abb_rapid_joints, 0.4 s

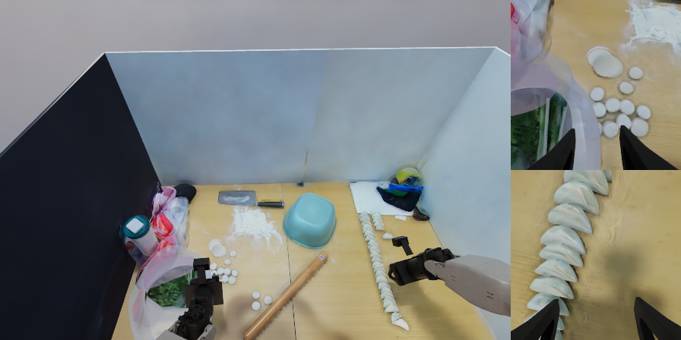R joints -30 -61 72 79 -76 -35 -7, 491 -429 52, 25 7 -97, 24 -97 -1, 62. L joints -18 28 -24 -105 39 21 -35, 450 211 125, 76 7 -64, 8 -100 0, 35. Torso joints -130. Base. Camera 157 61 927, 68 0 -73, 0 -100 0
T_ROB_R: MoveAbsJ [-30.0,-61.0,72.1,79.1,-76.1,-35.1,-7.1], vmax, fine, tool0;
T_ROB_R: g_MoveTo 61.5;
T_ROB_L: MoveAbsJ [-17.8,27.7,-23.5,-105.1,38.8,20.9,-34.8], vmax, fine, tool0;
T_ROB_L: g_MoveTo 35.3;
Set_torso [-130.5];
Set_base [0.0,0.0,0.0];

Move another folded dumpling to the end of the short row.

T_ROB_R: MoveAbsJ [-27.3,-64.4,73.6,85.6,-74.6,-32.5,-8.2], vmax, fine, tool0;
T_ROB_R: g_MoveTo 62.3;
T_ROB_L: g_MoveTo 35.9;
